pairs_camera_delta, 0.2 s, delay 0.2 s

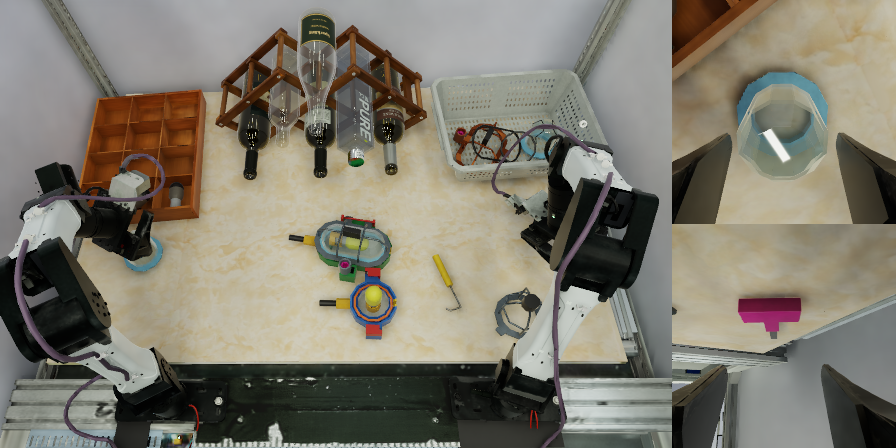R 470 82 963, 26 73 63, 85 -48 21, 68. L -418 35 1021, 28 4 96, 88 40 -27, 77. Camera 957, -4 -48 -87

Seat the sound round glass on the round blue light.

R: position x=-1 y=-2 z=-10 rotation rx=+0.4 ry=+0.1 rz=-0.1 | L: position x=+0 y=-3 z=-2 rotation rx=+0.5 ry=+0.0 rz=+0.3 grip=+1
